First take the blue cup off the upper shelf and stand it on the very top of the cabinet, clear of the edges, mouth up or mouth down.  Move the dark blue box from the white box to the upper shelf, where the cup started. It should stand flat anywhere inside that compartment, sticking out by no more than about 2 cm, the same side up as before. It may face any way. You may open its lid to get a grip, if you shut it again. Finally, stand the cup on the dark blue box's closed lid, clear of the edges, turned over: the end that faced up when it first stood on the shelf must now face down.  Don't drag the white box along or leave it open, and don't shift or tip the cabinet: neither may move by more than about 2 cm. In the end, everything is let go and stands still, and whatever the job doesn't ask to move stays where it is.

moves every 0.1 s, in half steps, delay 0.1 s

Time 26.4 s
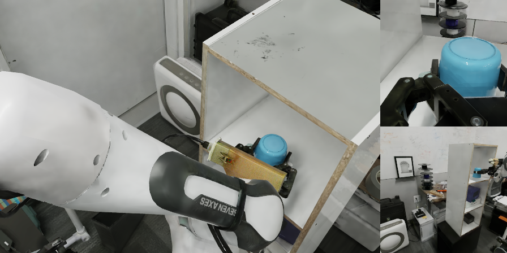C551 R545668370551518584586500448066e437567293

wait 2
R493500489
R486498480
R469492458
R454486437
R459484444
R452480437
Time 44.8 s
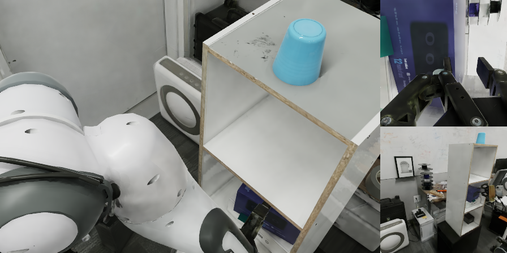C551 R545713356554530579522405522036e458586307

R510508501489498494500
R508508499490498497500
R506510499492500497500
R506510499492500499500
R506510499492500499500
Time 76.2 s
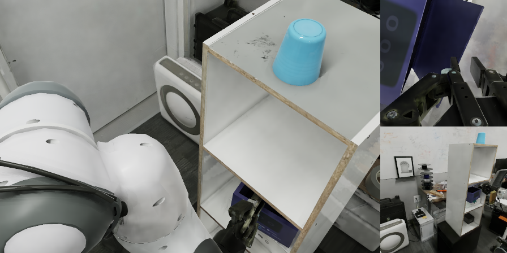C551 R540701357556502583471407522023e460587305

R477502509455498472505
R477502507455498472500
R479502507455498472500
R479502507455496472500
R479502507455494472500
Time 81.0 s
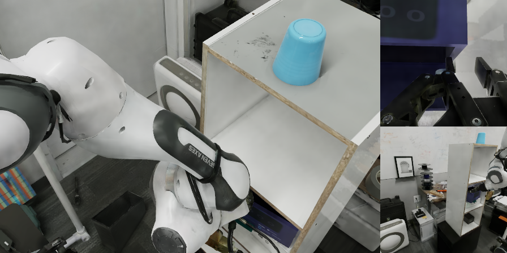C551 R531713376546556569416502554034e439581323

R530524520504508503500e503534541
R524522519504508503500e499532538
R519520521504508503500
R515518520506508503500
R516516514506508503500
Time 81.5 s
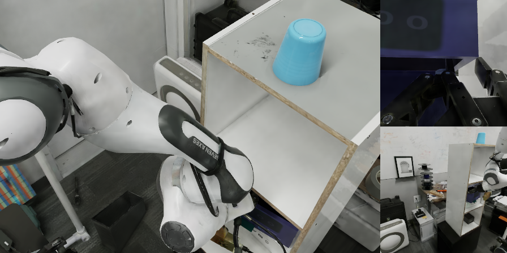C551 R535718380546557568416502554034e440586329

R517514510506508503500
R517514510506508503500
R515512510506508503500
R511510508506506503500e495518522
R509508505506506503500e494514517
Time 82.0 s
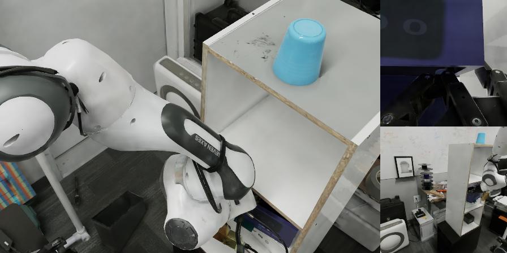C551 R537720382546557568416502555034e440589332

R505504505506506503500
R503502504506506503500
R504500503506506503500
R506500501506506503500
R504500501506506501500
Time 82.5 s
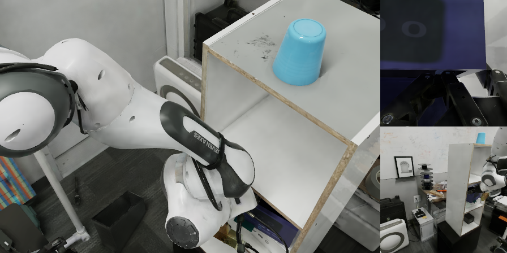C551 R537721382546557568417502555034e439590334

R502502500504504501500
hold
hold
hold
R500498500500500500466
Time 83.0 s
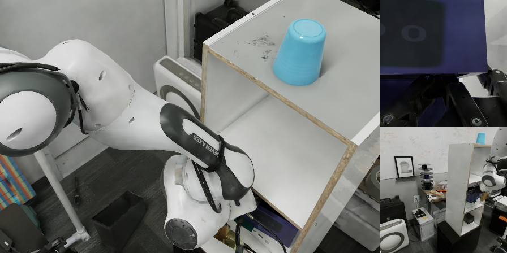C551 R538721382547556568418500557034e439591334

R500498500500500500466
R500498500500500500469
R500498500500500500479
R500498500500500500488
R500498500500500500494
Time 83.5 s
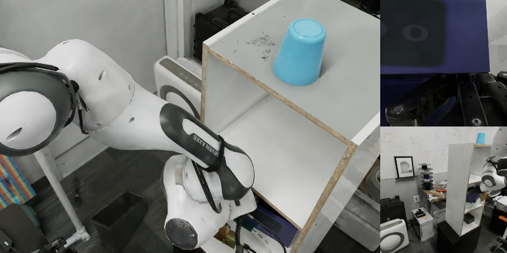C551 R538721382547556568418500557006e439591334

R498498500500500500495
R498498500500500500495
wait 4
R498496500
R496494497
R494488497
R493482495
R491478493
R489472490
R489470489
R489472489
R491476491
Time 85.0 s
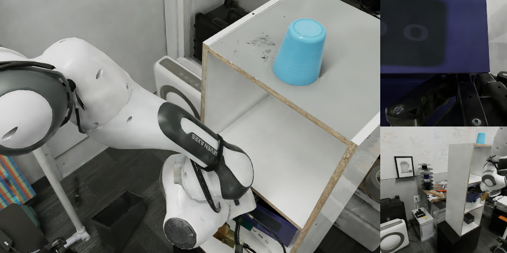C551 R537720382548556568418500557006e439590334

R491482491e487484492
R491486493
R491488495
R491488495
R495490495
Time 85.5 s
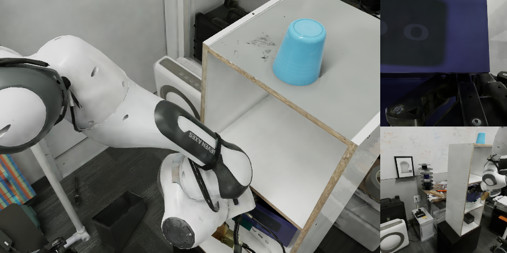C551 R537718381548556568418500558006e437589333

R497490496
R499494496
R498496498
hold
hold
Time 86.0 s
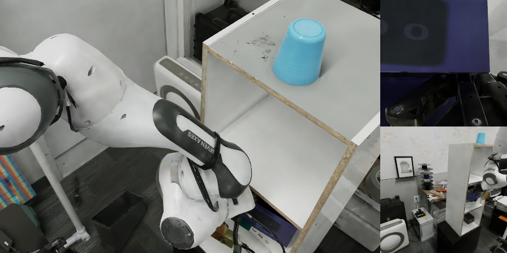C551 R536717381548556568418500557006e437587332

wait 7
R493502495
R483502488
R463500473500498500494
R445494458500496500494
R430486446502494498494
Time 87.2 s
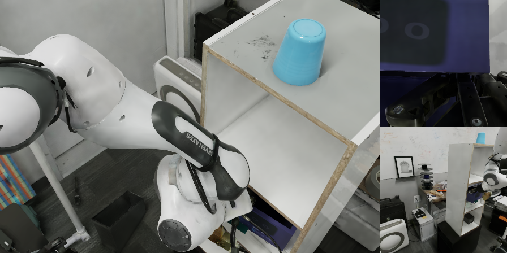C551 R534718378547558567418499558006e436586332

R421478441503492494494
R425474444505492495494e467452461
R423472441505492493494e465452459
R423470441505490493494
R425470442505490493494
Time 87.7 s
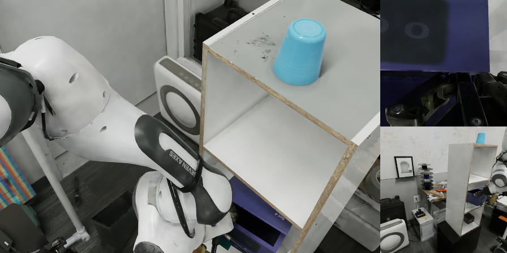C551 R521718367544559567417499556006e432580327

R430466436505492493494
R432462435505494493494e474450440
R432460433505494491494e472452436
R451464455507494491494
R457458456507494491494
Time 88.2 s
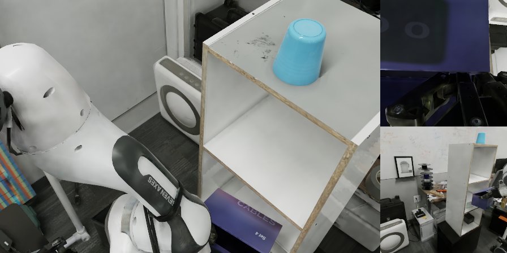C551 R508717354542560568415498553006e428574319

R466448449505494491494
R477446448506494489494
R492422440508496489494e484444359
R507404432506498489494e482440298
R525378437505500491494
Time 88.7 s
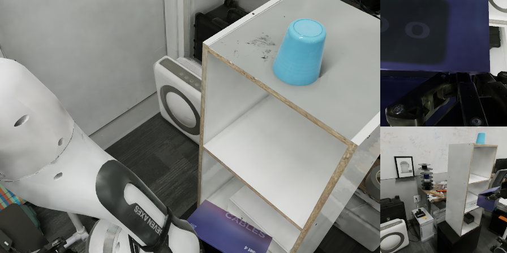C551 R501712343539560570414498551006e426567306

R540356443510500489494
R541332461512502485494e439494181
R537358481516504486494e444506254
R531346498520504486494
R513342512515502490494
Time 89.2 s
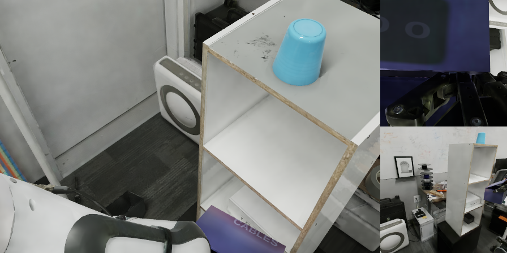C551 R505695334539562568413500550006e420562269

R495336520511500491494e406548328
R485330536509502493494e410550355
R480334544509502493494
R486354559509502493494
R491374571509502495494
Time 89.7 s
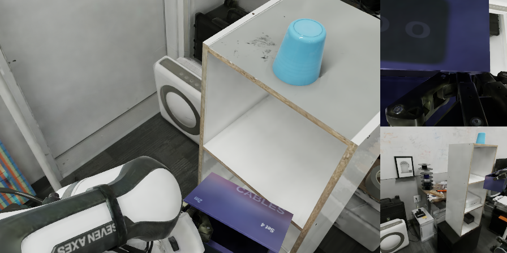C551 R503669340540559570413500550006e409568243

R507410582506502499494
R523440588e523466570
R534462577e525456588
R555482576
R570494582
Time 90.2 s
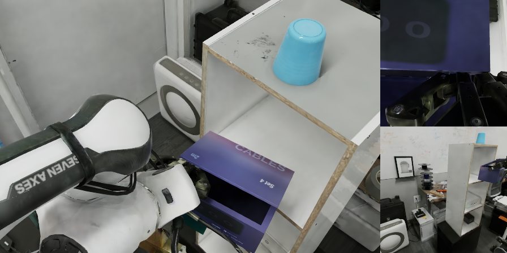C551 R503654352541555573413499549006e409569242

R572502578
R582506581
R588510584
R587508578
R590510579
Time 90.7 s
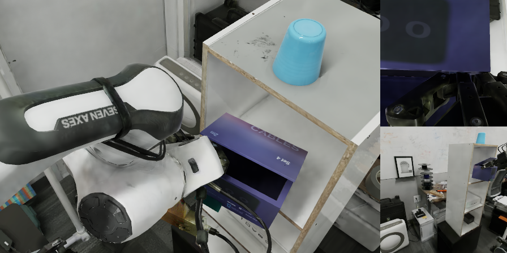C551 R512654364540556573413498549006e414562260

R592510583
R585508576
R583512576
R577516573
R568516565
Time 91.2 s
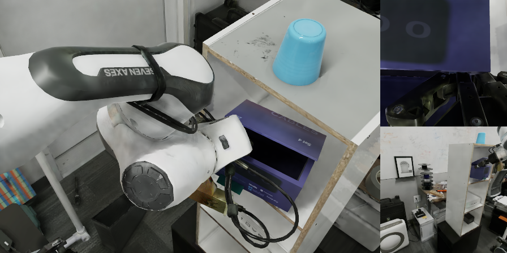C551 R523656374540557572413499549006e419560278

R561520558
R554520551
R549518545
R539512537
R534510533
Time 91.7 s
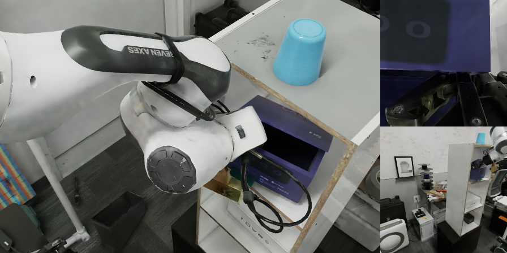C551 R530660380540558571413500550006e421562292

R530510530
R529510528
R527508526
R523508523
R522512519
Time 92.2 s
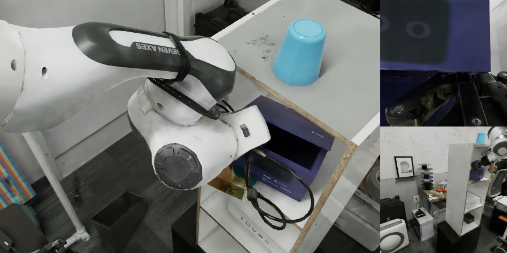C551 R532662383541558571414499550006e422563297

R520512519
R518512517
R518510515
R518508515
R518508515
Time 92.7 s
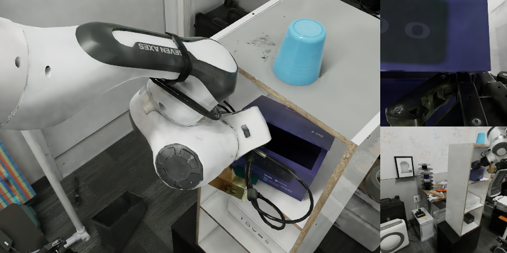C551 R532663383541558571414499551006e422563299

R518506515
R517506512
R513504508
R507500505
R504498501
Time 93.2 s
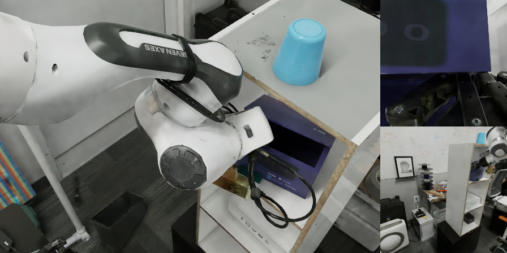C551 R534664385541556571414499550006e423564302

hold
R496496497
R496496497
R496496499
R496496499
R496496499
R496496499
R496496499
R496496499
R496496499500500500530
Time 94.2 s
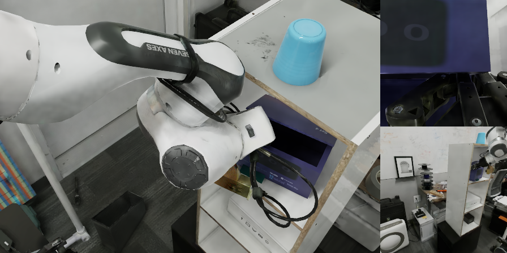C551 R535664385542556571414500550006e423564302

R496498499500500500530
R496498499500500500529
R494500499500500500520
R494504497498500500510
R494506497
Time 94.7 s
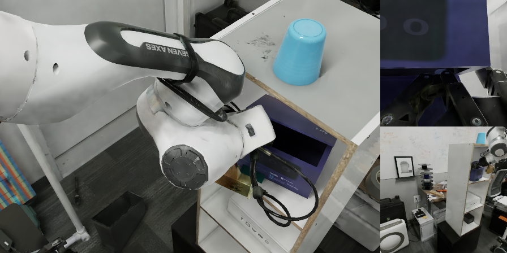C551 R535663385542556572414500550036e423564302

R494508497
R496506497
R496504497
hold
hold
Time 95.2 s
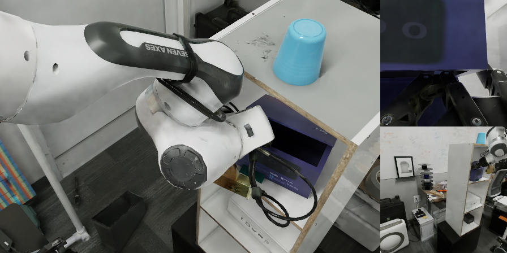C551 R535664385542556571414500550036e423564302

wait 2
R498496498
R497494496
R492486487
R486478480
R474466464
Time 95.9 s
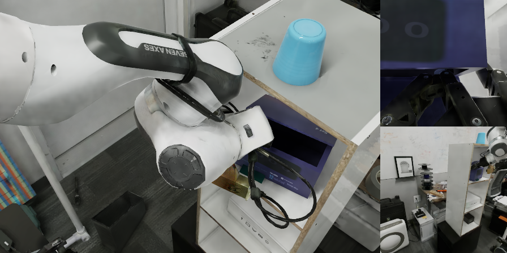C551 R534663384543556571414500551036e422564300

R466456451
R458442440
R450434435504496501500
R456420440510496499490
R461410444516496498490
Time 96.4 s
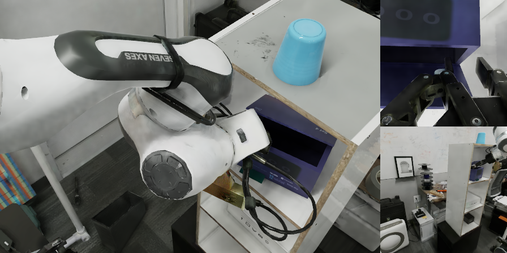C551 R531655374544556570414504551035e420561285

R485408464521498497479
R505410480523498497487
R526432505517498496480
R541456524513498496490
R548492537506496497489
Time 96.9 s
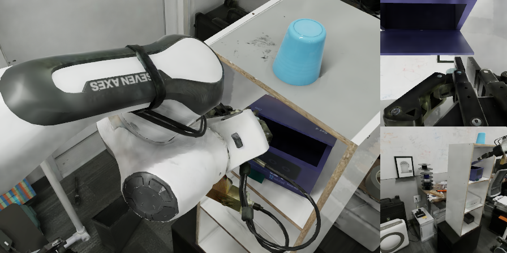C551 R529640368546547576414500552012e417561267

R555520542
R550552533
R543572524
R536560517
R531556510
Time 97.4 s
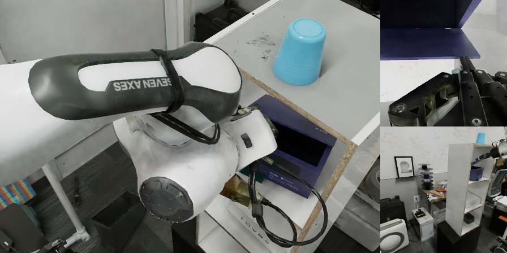C551 R532643373545544578413499550001e419560275

R529546508
R527544506
R526532503
R524532503
R522528503
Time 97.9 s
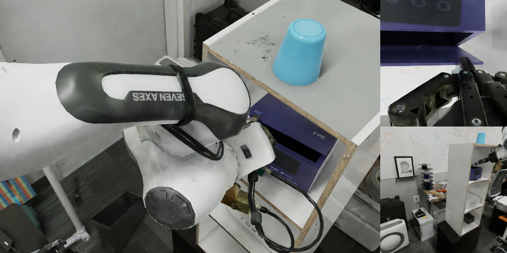C551 R533650373545544578414500550001e420561281

R522528503
R520528501
R520524501
R518524500
R518524500
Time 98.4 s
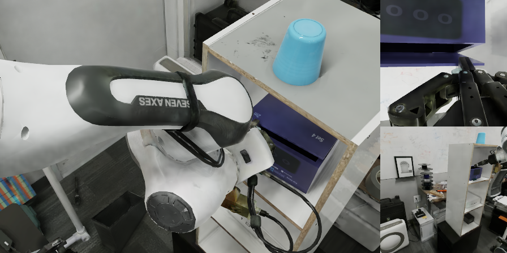C551 R534654373545545577414500550001e421561284

R518520500
R520518501
R520516501
R520512501
R520510501
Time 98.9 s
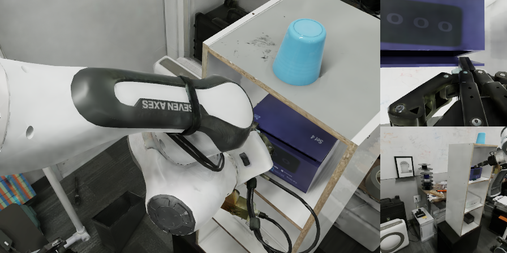C551 R534656373545545577414500550001e421561285

R520508501
R520508501
R520506501
R518506500
R516504500
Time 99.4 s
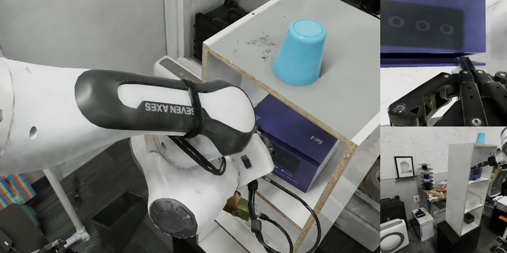C551 R534657373545544578413500550001e422561287

R512500504
R508498503
R504496503
hold
hold
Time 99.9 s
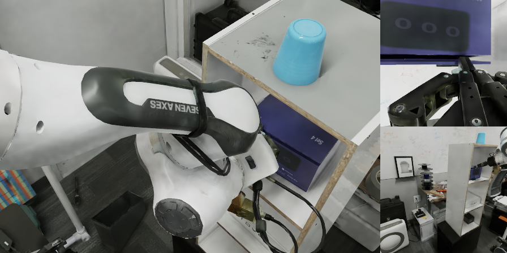C551 R536657373545544578413501550001e422561289

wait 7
R495494495
R491488493
R485474478502502500514
R476460465504502499507
R461442442511502495525
R447430424515500492516
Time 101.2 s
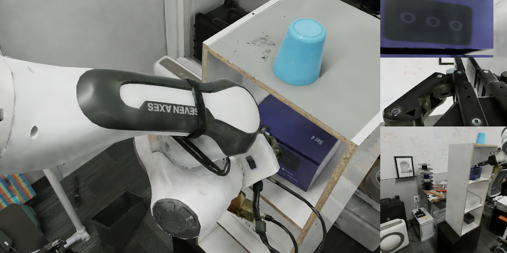C551 R537654371547543577415500552011e421561284

R434418406520498486540
R423410395524498483538
R421400399527496479540
R422392407527496477540e399546317
R435382425525496477540e399548351
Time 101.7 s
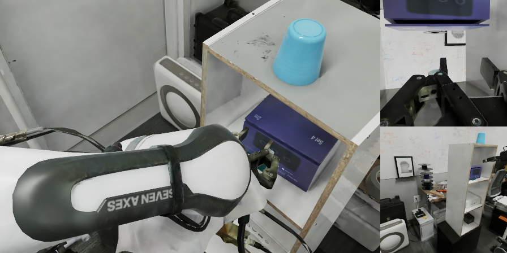C551 R531641355552530580417498555052e414563259

R447374441523494479531
R465366461519494478522
R479364475518494482513
R490370487516494486500e455524462
R501376492513496490500e466512483
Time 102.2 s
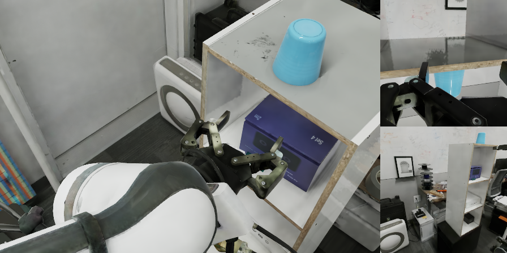C551 R526616345555509583416499555088e401569240

R519396513509498491500
R532414532507498493500
R534448545503496496500
R536476549
R534496551
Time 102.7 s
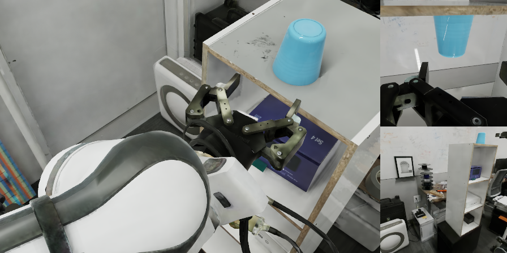C551 R529597346554499584416501554088e399570239

R530504546
R529504538
R522504529
R521502525
R519502525
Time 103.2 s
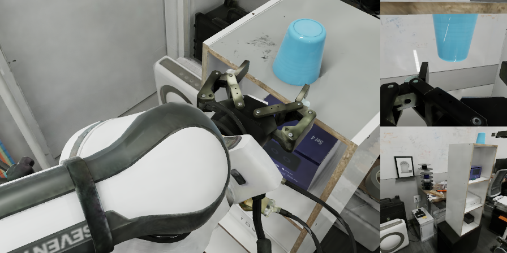C551 R532597351554500584416501554088e403567244

R521502527
R520504529
R517506524
R514506520
R512506514
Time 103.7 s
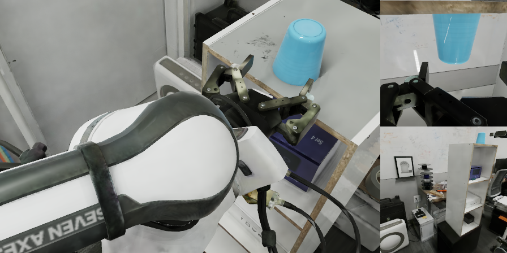C551 R534596354554500584416500554088e404566247

R511504511
R509502511e506492519
R509504511
R509504509
R507506505
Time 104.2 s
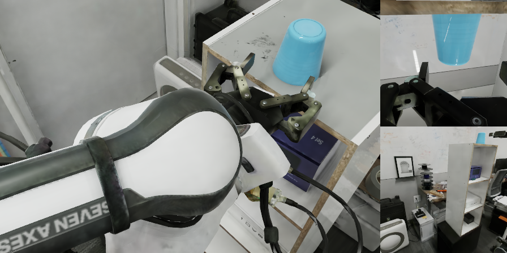C551 R535597355553500585415501553088e405565248

R506502503
hold
hold
R499498496
R497500496
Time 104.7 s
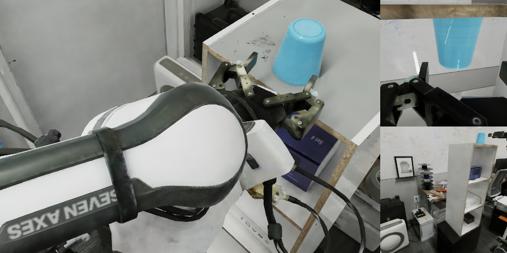C551 R536597356553501585415500553088e406564250

R497500496
R496500497
R494500499
R494500501
R494500501
R497502506
R499504508
R506510519
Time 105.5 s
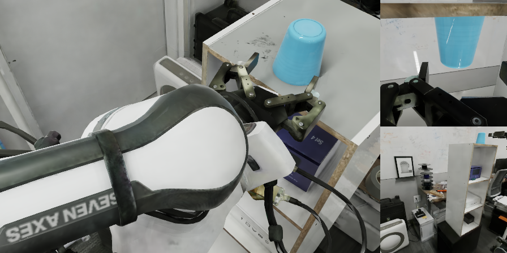C551 R536597355554501584416500554088e406564250

R513516526
R521522537
R530524546
R536520547
R540516550497502494500
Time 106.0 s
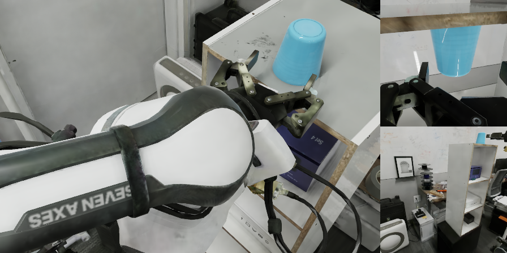C551 R537599360553500585415497553088e407563254

R538510545495502493500
R537508541495502493500
R535504539495502493500
R533502537497502494500
R527500528497502494500
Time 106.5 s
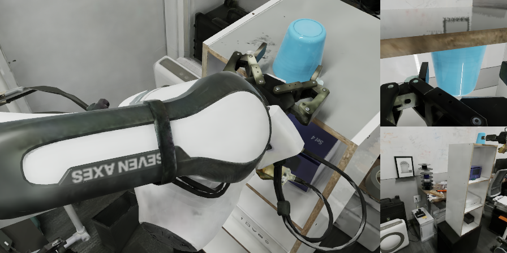C551 R541601367553500585415497553088e412561263

R525500525495502493500
R523500523495502493500
R523498523497502494500
R520498519497500494500
R518500518497500496500
